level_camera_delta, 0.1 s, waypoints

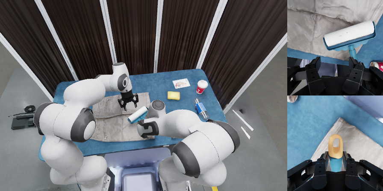R 44 1073 482, -10 99 10, -78 -2 -63, 30. L -89 985 568, 17 92 -35, 93 -3 36, 60. Camera 1181, 0 83 56, 100 0 0

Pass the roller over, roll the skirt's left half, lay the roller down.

R465481524503510500471 L533521511494482500501
